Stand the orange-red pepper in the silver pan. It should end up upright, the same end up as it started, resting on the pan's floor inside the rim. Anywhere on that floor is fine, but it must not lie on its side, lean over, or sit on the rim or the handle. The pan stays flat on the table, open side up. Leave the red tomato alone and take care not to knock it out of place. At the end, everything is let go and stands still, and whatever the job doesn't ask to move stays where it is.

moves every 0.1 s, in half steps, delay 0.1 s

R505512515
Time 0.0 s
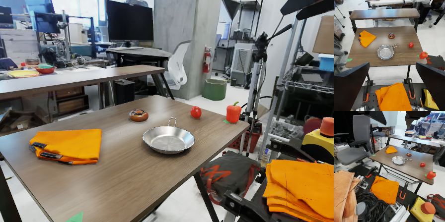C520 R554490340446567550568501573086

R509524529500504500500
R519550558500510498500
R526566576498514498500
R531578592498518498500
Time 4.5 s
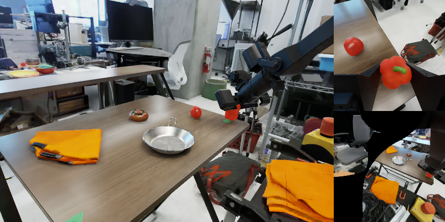C520 R561559417474572564593500538039

R413466427498488500490
R405476418498484500490
R400488413498480500490
R398492413500478500490
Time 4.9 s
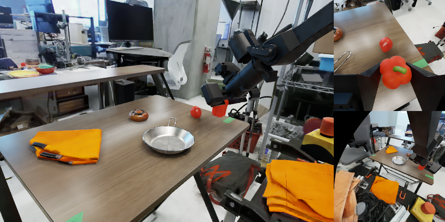C520 R547552405469573561590501544039

R398496413500478500490
R398500413498478498490
R401504415498480498490
R404506418500482500490
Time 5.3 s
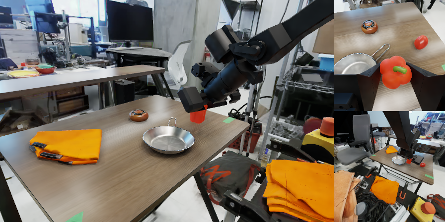C520 R524551386459573555581501559039

R418508430500488500490
R430508440500492500490
R455506464
R472504479
